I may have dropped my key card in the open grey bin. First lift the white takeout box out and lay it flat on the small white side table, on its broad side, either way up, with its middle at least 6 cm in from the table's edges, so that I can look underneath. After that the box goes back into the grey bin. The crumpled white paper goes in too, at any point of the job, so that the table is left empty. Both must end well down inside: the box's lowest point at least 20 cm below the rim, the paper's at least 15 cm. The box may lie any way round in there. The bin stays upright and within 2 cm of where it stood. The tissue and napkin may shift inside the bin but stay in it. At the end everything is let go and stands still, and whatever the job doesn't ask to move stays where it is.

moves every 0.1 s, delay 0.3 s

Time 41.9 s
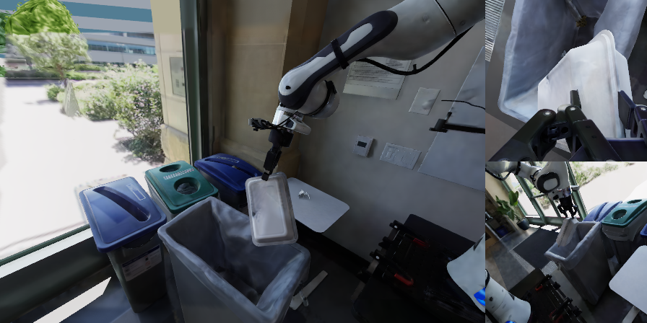C526 R526587393476594477532530590041e620467340

R468494481501491493490
R467501481502491492490
R468508481502491492490
R464512478502489491490
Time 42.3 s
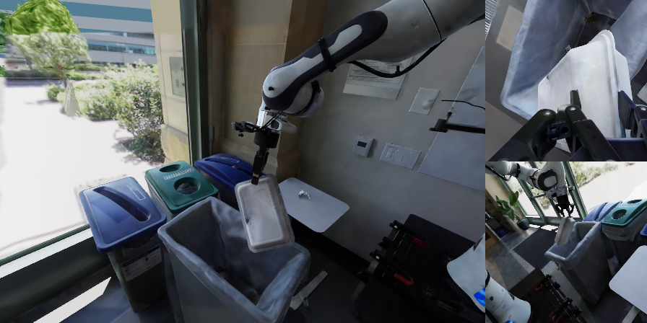C526 R515587386486596477521526594041e612472338

R470509483501492493490
R474517486501494494490
R478524489501495494490
R480531488501495494490
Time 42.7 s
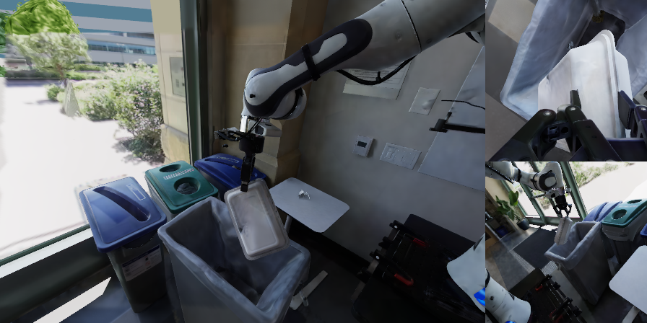C526 R508591381493597478513523596041e606478337

R483523490501496495490
R487527493501497496490
R490529496
R492533497
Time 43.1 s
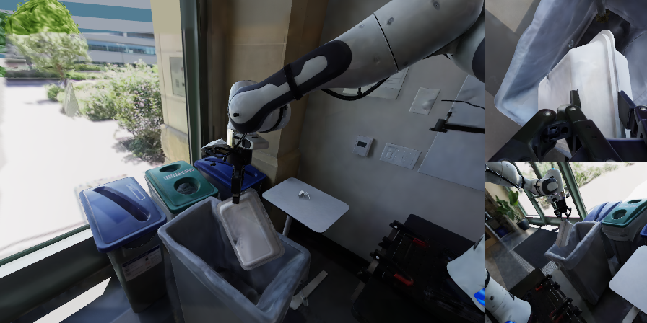C526 R502602376499598479507521598041e598487337

R492525498
R491528499
R490530498
R490535498498501503490
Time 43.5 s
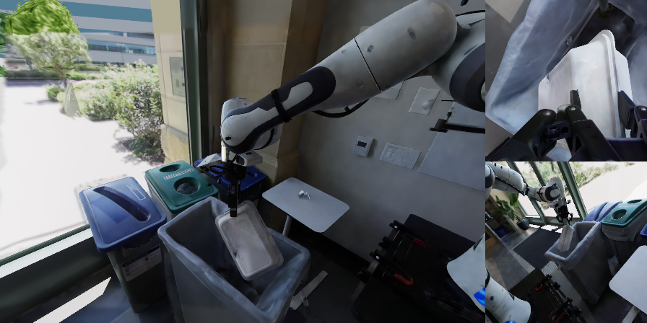C526 R502613375504598481506519598041e593494337

R489527497498500503490
R489529497498500503490
R488531497498501503490
R487535496498501503490
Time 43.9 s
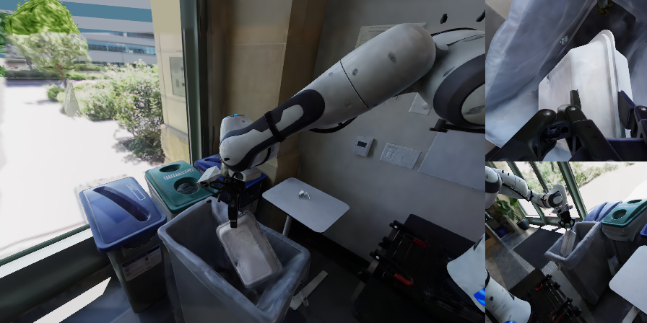C526 R503624376504598482506518598041e591500337

R488528496498501503490
R488530497498501503490
R487532497498501504490
R487536496498501504490
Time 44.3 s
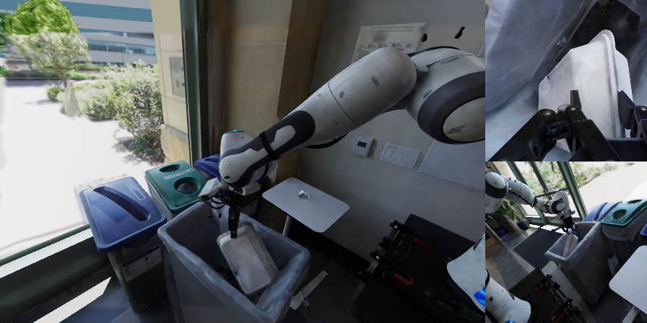C526 R503637375505598482506518598041e588507339

R487528496498500503490
R488530496498500503490
R487532495498501503490
R488536494498501504490
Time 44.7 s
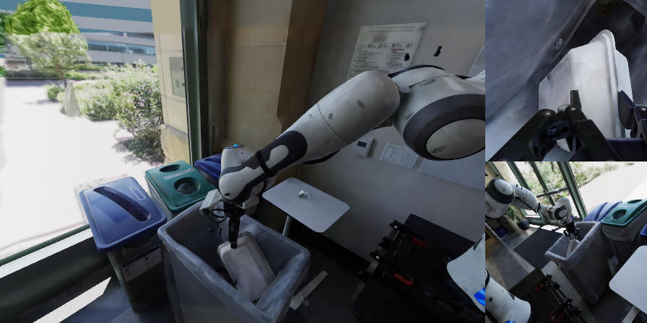C526 R504647375505598482506518598041e586514339

R488528494498501504490
R489531494498501504490
R488532493498501503490
R488536493498501503490
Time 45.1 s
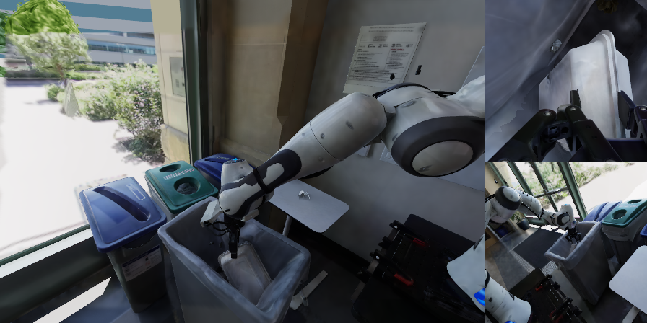C526 R505660374505598482506518598041e584523341

R488528494498501503490
R488527494498501504490
R487523495498501504490
R486519495498501504490
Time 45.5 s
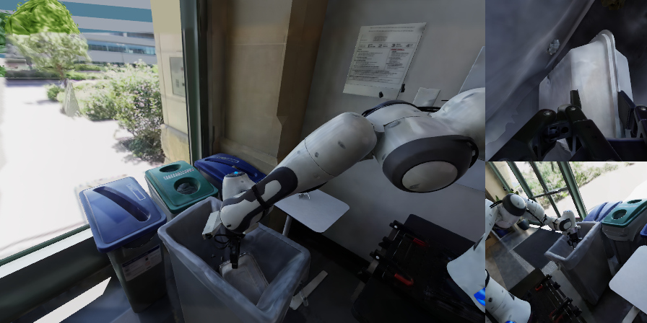C526 R506670373505598481506518598041e583531341

R486516495498501504490
R486512496498501503490
R486507496498501503490
R486504496499502503490
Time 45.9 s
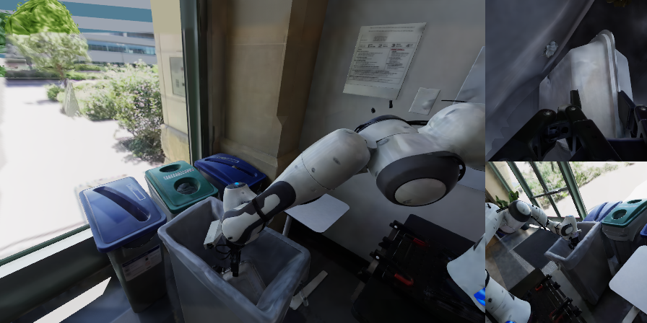C526 R506680372505598481505519598041e584539342

R487503496498502503490
R487503496498502503490
R487503496498502503490
R488503496499502503490
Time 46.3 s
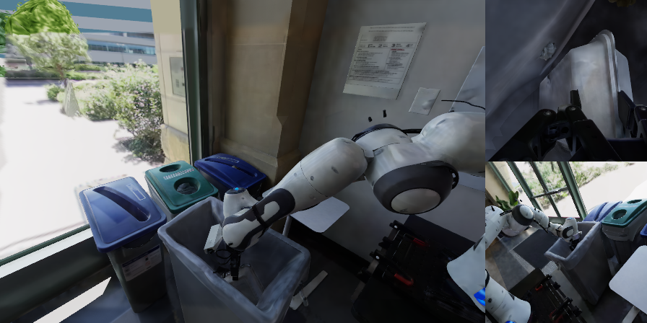C526 R506684371505598481505519598041e584544343

R488501496499502503490
R487498497499502503490
R488496498499502503490
R488496498499502502490
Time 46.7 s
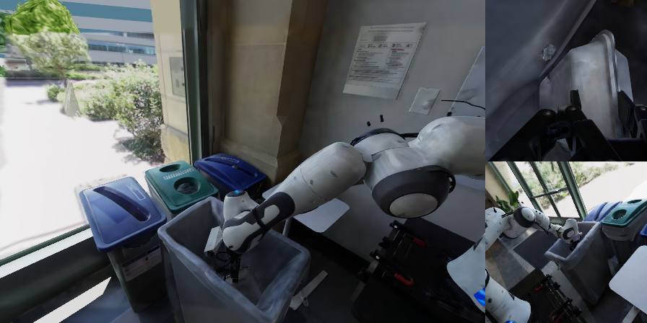C526 R506687371504598481504519598041e584546343

R489496498499502502490
R489496498499502502490
R490496498499502502490
R493496499
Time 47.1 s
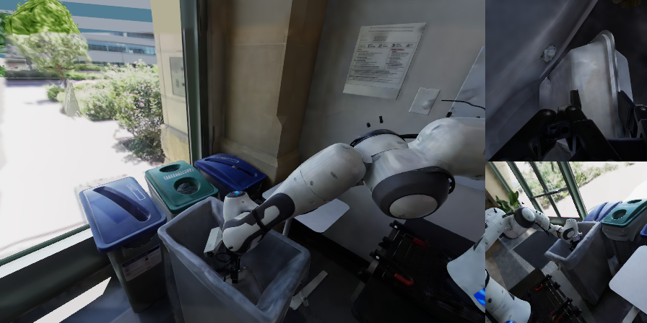C526 R506687370504598481504519598041e584547343

R496497499
R499498499
hold
R502500499
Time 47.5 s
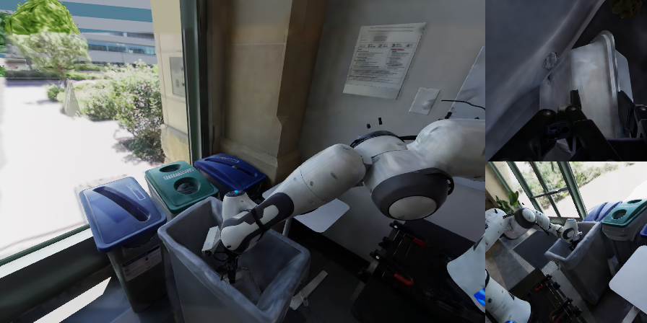C526 R503686370502598480505520598041e585547343

R502500499
R502500499
R502499499
R502499499
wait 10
R500498499500500500540
R500498499500500500540
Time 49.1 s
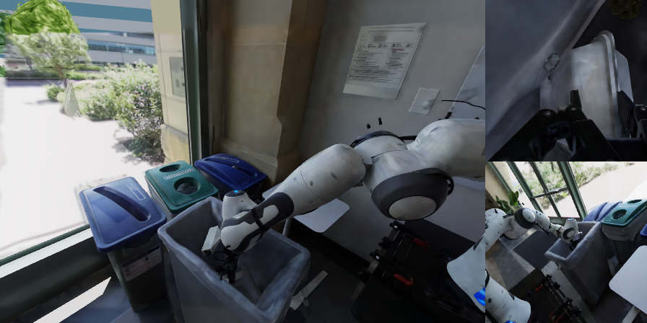C526 R503686370502598480506520598041e585547343

R500498499500500500540
R500498500500500500539
R500499500500500500529
R500499500500500500520
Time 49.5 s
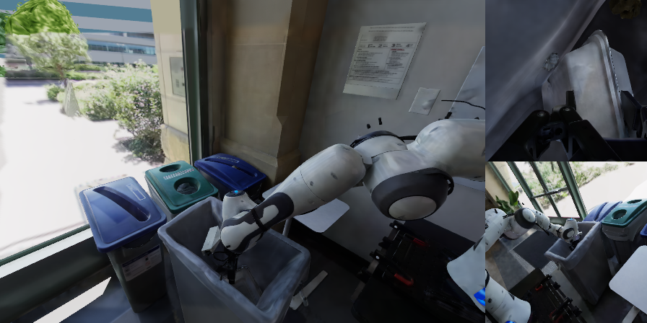C526 R503686370502598480506520598059e585547343

R501500500500500500510
hold
hold
hold
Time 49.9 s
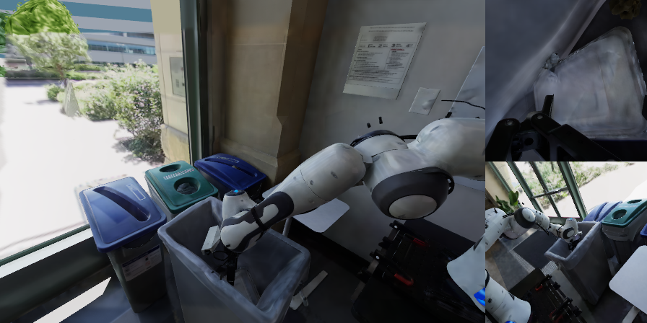C526 R503686370502598480506520598089e584547343

hold
hold
hold
hold
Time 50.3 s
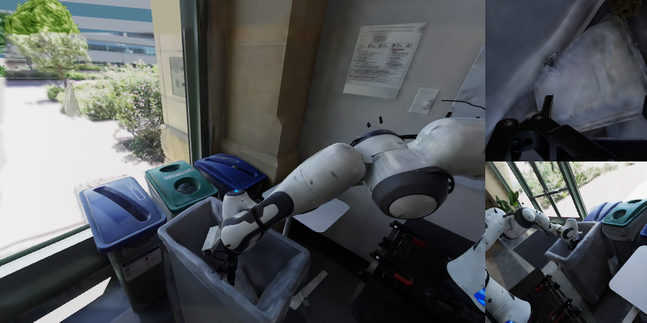C526 R503686370502598480506520598089e584545343

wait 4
R499489502
R499478505
R499463505
R501451505
R503436503
R506425501
R509417499502498499500
R511413498504497499500
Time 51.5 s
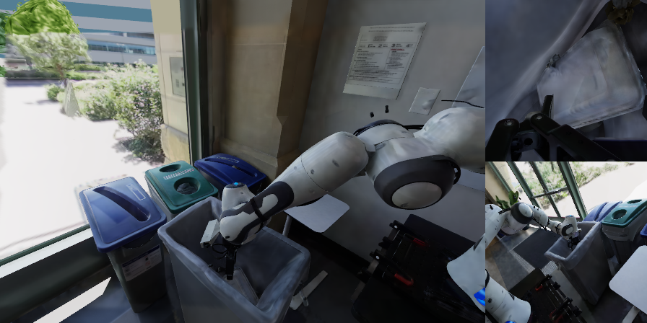C526 R501677371500598480506520598089e584538342

R514413499506495499500
R517414500508493500500
R528425515510490500500
R538435529510487500500
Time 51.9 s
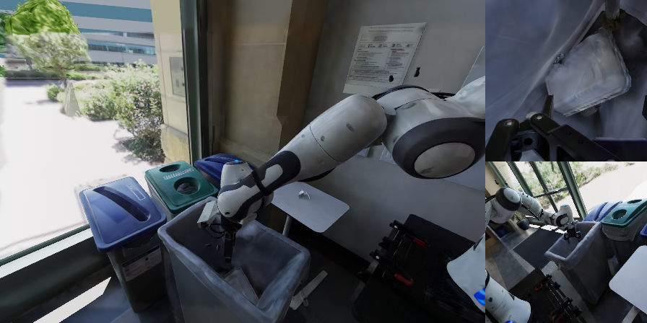C526 R499654372498598482504518598089e585519339

R543458541509487500500
R543478546507488499500
R540492546506488499500
R528499537505491500500
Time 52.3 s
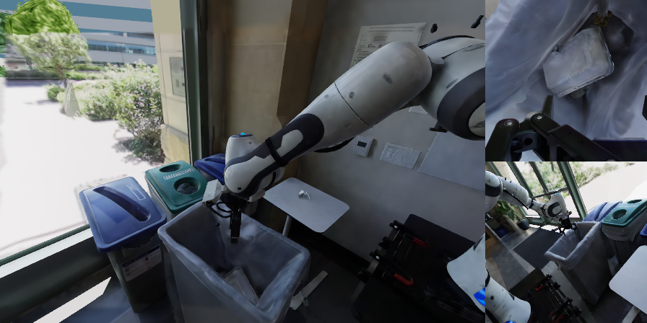C526 R506631376498599490493510599089e590500334

R524500537504491500500
R523499539504490500500
R525498543504489500500
R519496538504491501500
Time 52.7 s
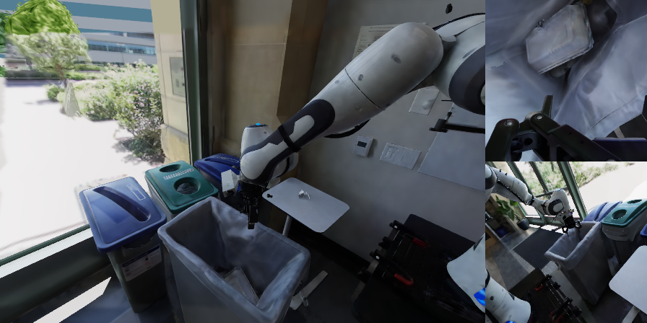C526 R517629387500600492485508598089e594493337

R520496540504491501500
R521496541504491501500
R524497544504490500500
R519497538504491500500
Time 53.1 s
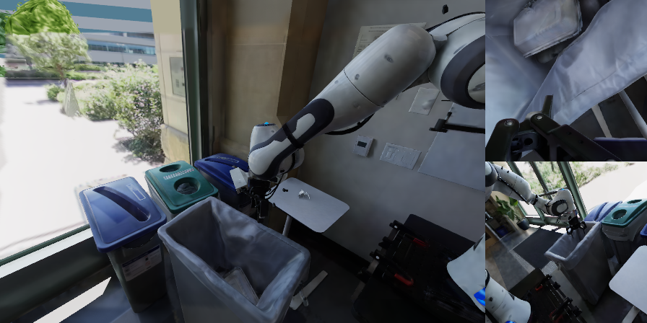C526 R524630395500600493477507597089e595492341

R520497540504491500500
R521498541504490501500
R524498544504490501500
R519498538504492500500
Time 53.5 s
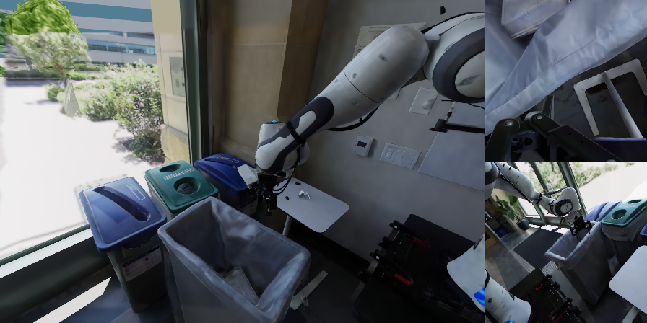C526 R531631405501600494470506595089e597491345

R520499539504492500500
R520500540504491500500
R523501544504490501500
R519501539503491501500
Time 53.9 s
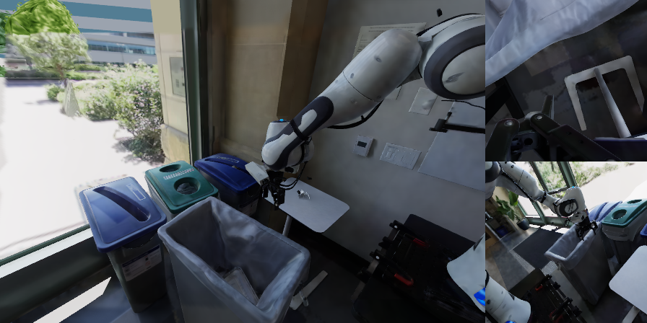C526 R539631416501600495462505592089e599491350

R519502540503491500500
R520504541503491500500
R521506545504490500500
R516506540504492500500
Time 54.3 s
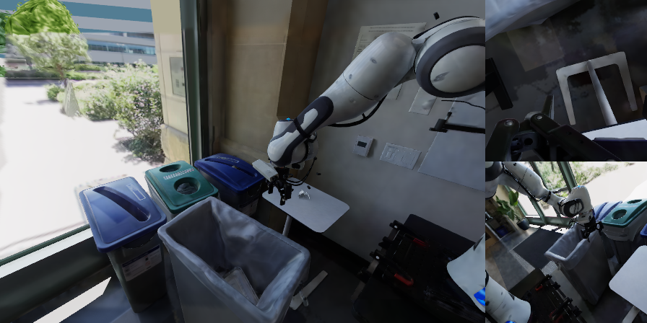C526 R546632424501600496455504589089e600491355

R518509542503492500500
R519511544503491500500
R521513548504491500500
R516512544504492500500
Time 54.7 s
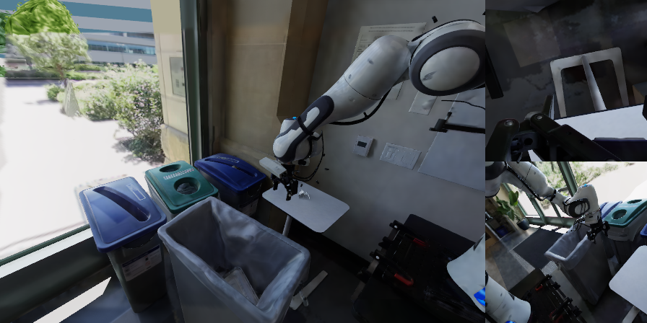C526 R554633434500600497449503586089e603491361

R515514546504492499500
R515515548503492499500
R517517552503491499500
R514515547503492499500
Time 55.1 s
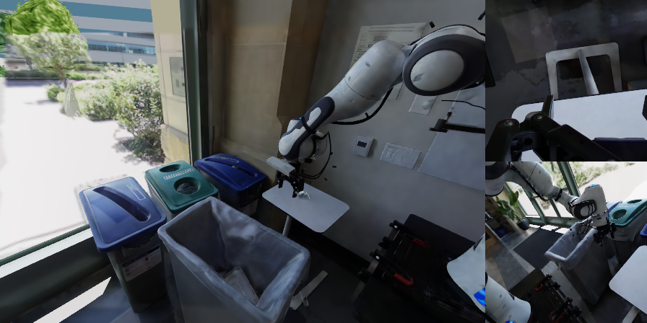C526 R563635442500600497443502582089e605493366

R516517548503492499500
R517517548503492499500
R519519551503491499500
R515517545502493499500
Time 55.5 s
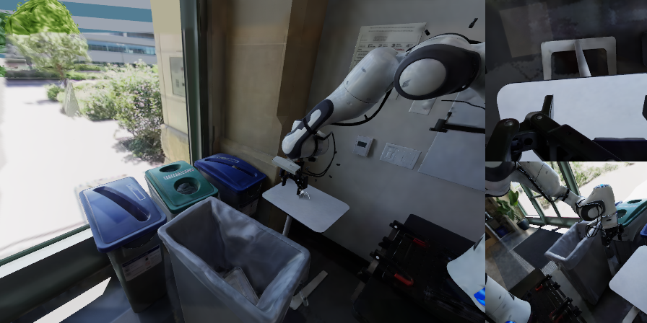C526 R568637451500600498438502579089e607495372

R517518547502493499500
R518519548502492499500
R521519551502491499500
R517517544501492499500
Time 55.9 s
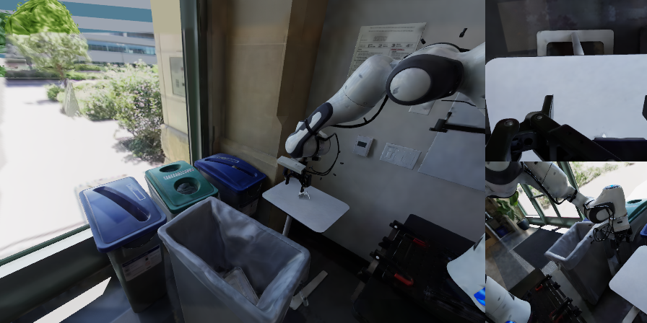C526 R576641461500600499433501574089e610500378

R519518545501492499500
R519519545500492499500
R522520548500491499500
R518518543500493498500
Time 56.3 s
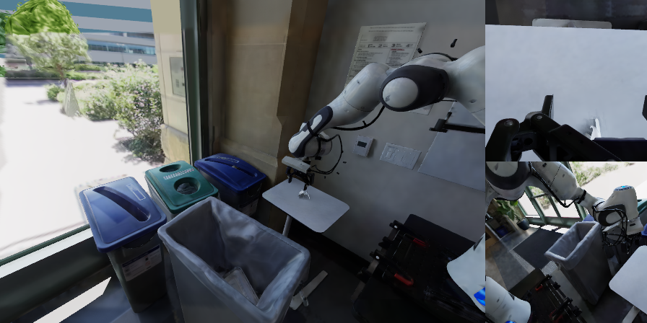C526 R582644470499600500429500570089e612504384

R520519544500493498500
R521519545501492498500
R523520548501491499500
R520519542500493499500
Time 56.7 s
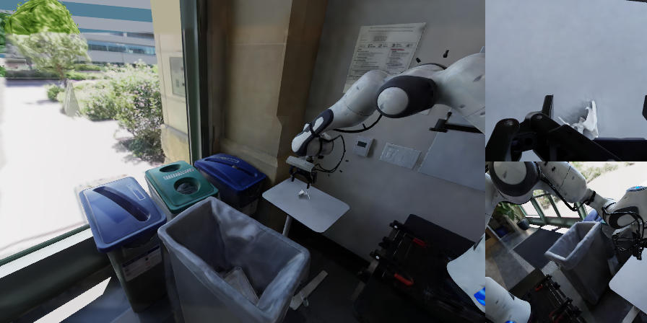C526 R589647479499600499425500566089e616510390

R519518540500493499500
R517517537500493498500
R514516535501494498500
R512515531501494498500
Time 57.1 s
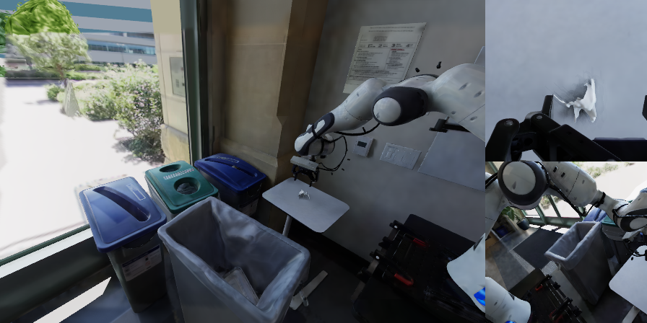C526 R596650490499600499421499561089e621517395

R511514528501495498500
R509513523500496498500
R508511521500496498500
R507510519500496498500
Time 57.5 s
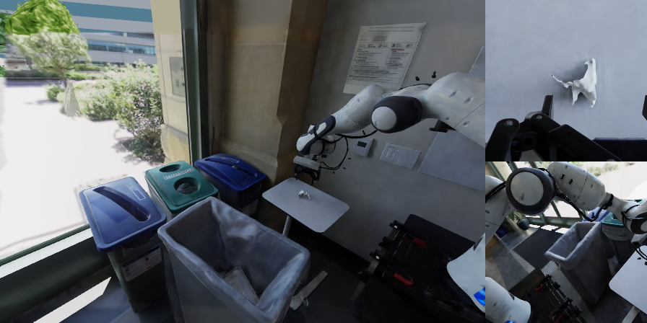C526 R600653496499600500418499557089e624523399

R507510518501497498500
R507510518501497498500
R508510517500497498500
R507509515500497498500
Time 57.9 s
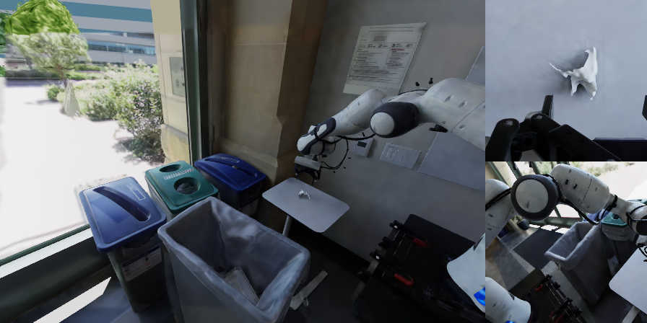C526 R602654499499600500417499556089e626527400

R506508513500497498500
R504508511
R503507509
R502507509
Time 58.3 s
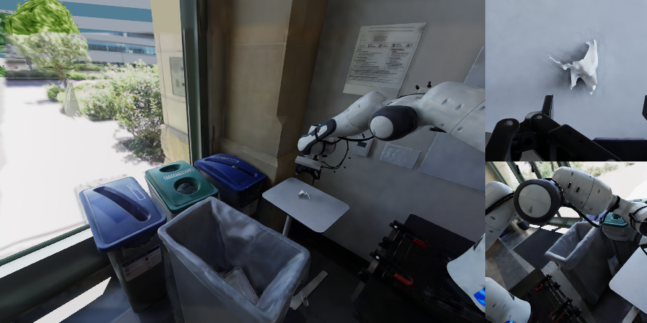C526 R603655501499600500416499555089e627529401

R503506508
R502504510
R499500511
R496496510
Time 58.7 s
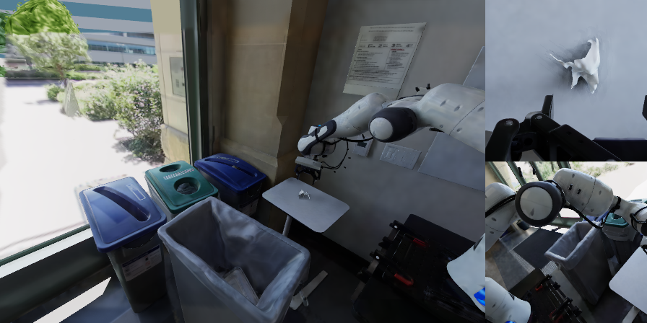C526 R604656501499600499416500554089e628531401

R494493508
R494494504
R497496501
hold
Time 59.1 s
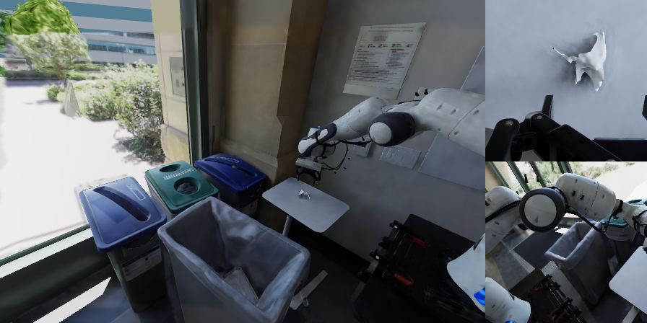C526 R605658503500600499415501553089e629534402

R501500498
R501501497
R501501497
R501500497
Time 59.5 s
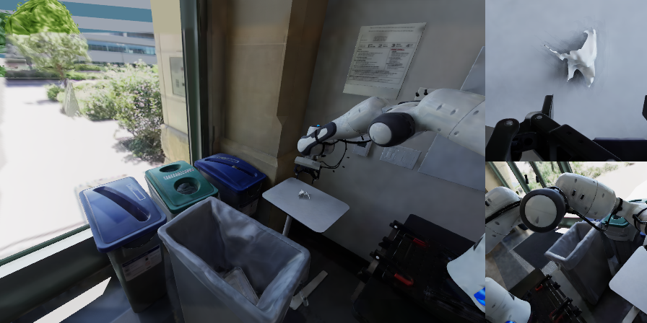C526 R604657504500600500415500553089e629534402

R501500498
R501500498
R501500498
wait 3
R500498500
R500497500
R500497501
R501497501
R501498501
hold
hold
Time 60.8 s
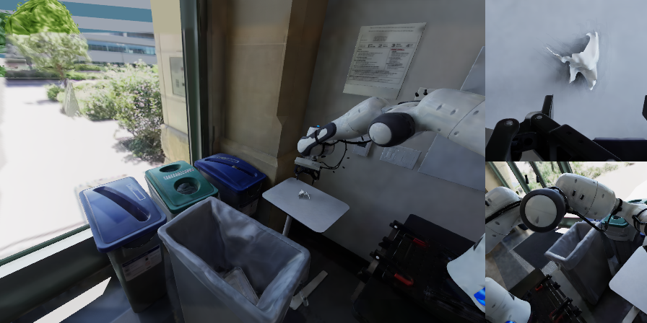C526 R604657504500600499415501553089e629534402

hold
hold
hold
R499510496
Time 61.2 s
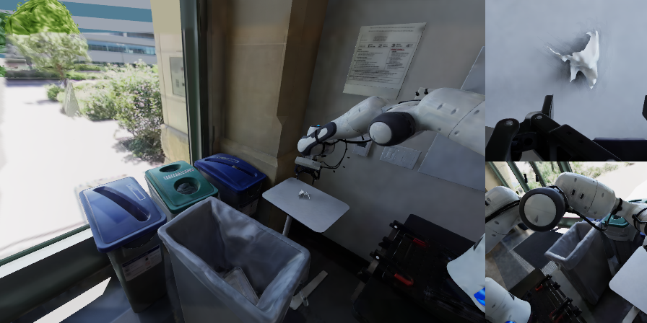C526 R604656504500600499415501553089e629534402

R499519491
R498528490
R497531492
R496531495
R496525499
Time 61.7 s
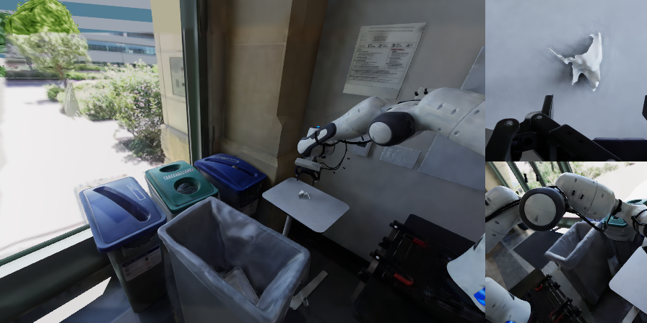C526 R604658502501600500415501553089e629534402

R496522502
R495519505
R494517506502501502500
R493517508502501502500
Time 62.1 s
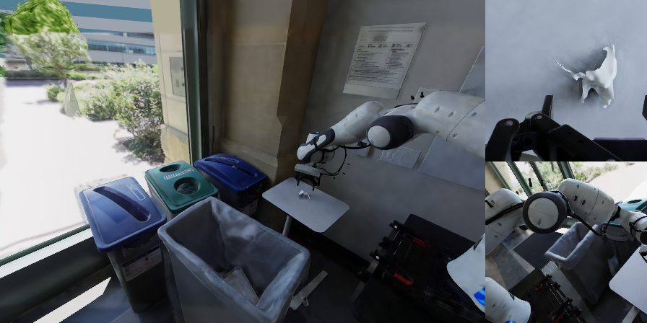C526 R605665499502600499415503553089e628537401

R493516508502501502500
R493516507
R493517507
R494516507
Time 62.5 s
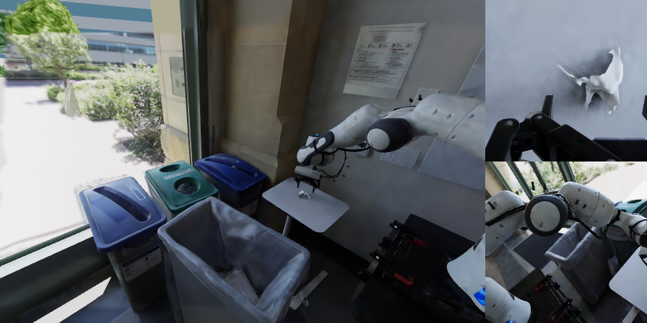C526 R605668498503600499415503553089e628539401

R494513508
R494511508
R495508508501501503500
R496508508
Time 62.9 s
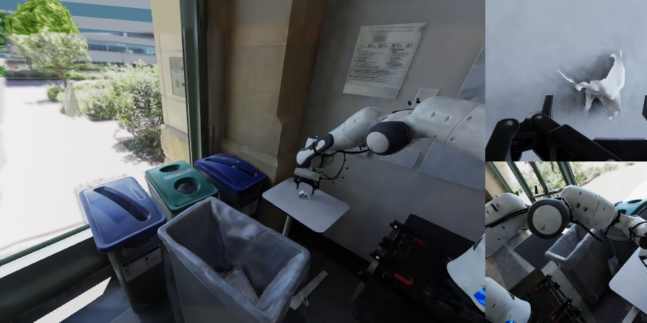C526 R605671498503600500415503553089e628541401

R496507508501501503460
R495506508501501503460
R493502508501500503460
R492497509501500502460
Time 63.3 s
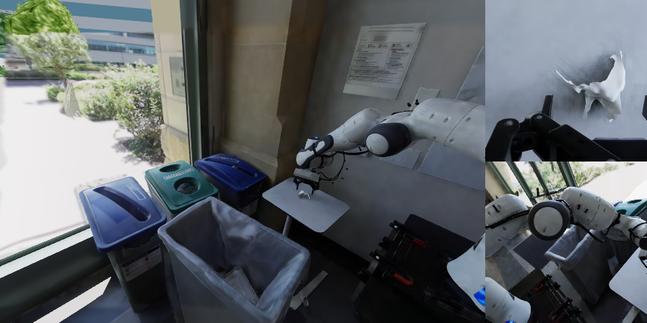C526 R605672498503600500415503553085e629543401

R492493507501500502460
R494493504500500501460
R497495500499500501460
R500498497499500500466
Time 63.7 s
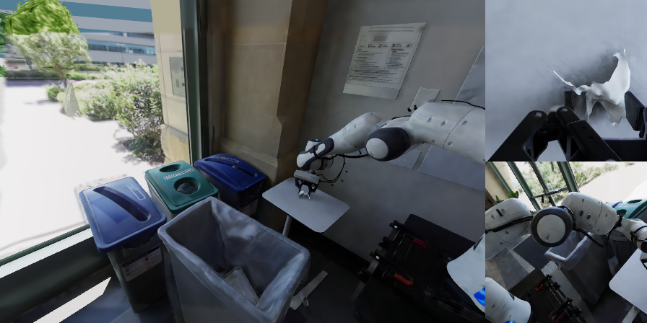C526 R604674500501600501415500553044e630546401

R501500496499500500470
R502500496499500499471
R502500496499500499471
R502500497
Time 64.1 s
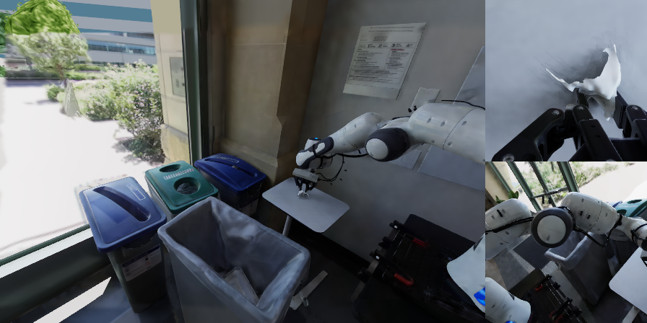C526 R603673501500600501416499554029e630546401

R502500498
R501499499
R501499499
R501499499
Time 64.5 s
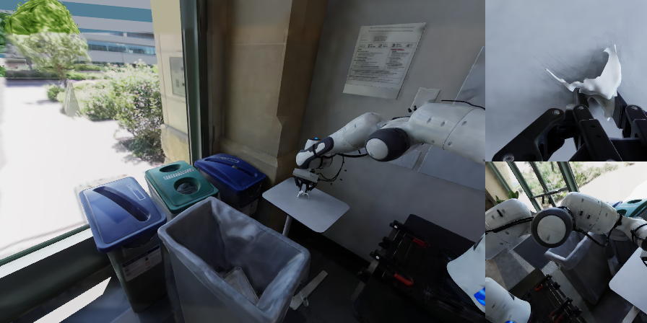C526 R603673501500600501416500554029e630546401

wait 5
R500485499500495500490
R500472499500490500490
R497456494499482500490
R494446489499476500490
R488450477499473500490
R482458465499472500490
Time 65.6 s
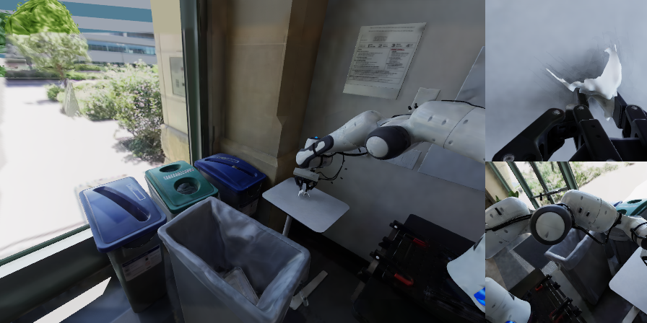C526 R603669501501600500412500548029e629541401

R484473466500477500490
R482480462501477500490
R481483462501476500490
R484486468501479500490
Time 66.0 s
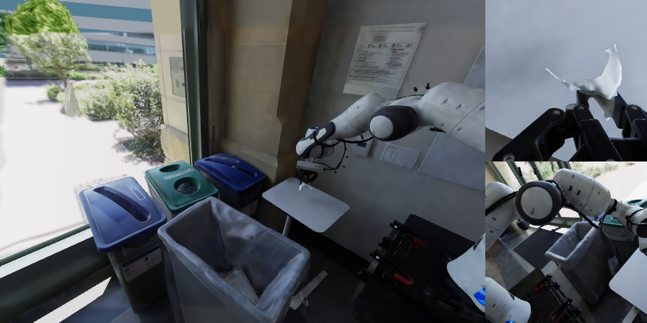C526 R598656495500600499404501527029e626527400

R482483467502478500490
R480481467502476501490
R483482472502478501490
R481481470502477501490
